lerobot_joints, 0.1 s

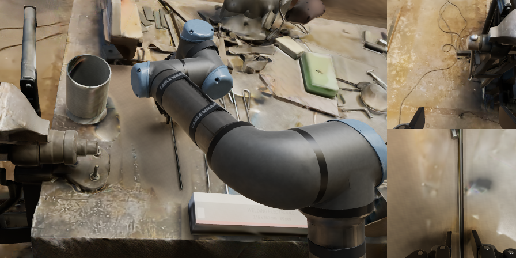R joints -79 -133 -69 -68 90 14, 767 -291 21, 0 0 -100, -5 -100 0, 26. L joints -43 -52 -111 -85 70 42, 368 376 381, 48 2 -87, 2 -100 -2, 88. Camera -4 5 881, 62 -30 -73, -19 -96 23
{"right_j1.pos": -78.6, "right_j2.pos": -133.5, "right_j3.pos": -68.9, "right_j4.pos": -67.8, "right_j5.pos": 90.0, "right_j6.pos": 14.2, "right_grip.pos": 30, "left_j1.pos": -43.3, "left_j2.pos": -52.2, "left_j3.pos": -110.9, "left_j4.pos": -85.5, "left_j5.pos": 70.3, "left_j6.pos": 42.1, "left_grip.pos": 100}

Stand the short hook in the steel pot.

{"right_j1.pos": -78.6, "right_j2.pos": -133.9, "right_j3.pos": -69.0, "right_j4.pos": -67.5, "right_j5.pos": 90.0, "right_j6.pos": 14.2, "right_grip.pos": 30, "left_j1.pos": -43.3, "left_j2.pos": -52.2, "left_j3.pos": -110.9, "left_j4.pos": -85.5, "left_j5.pos": 70.3, "left_j6.pos": 42.1, "left_grip.pos": 100}
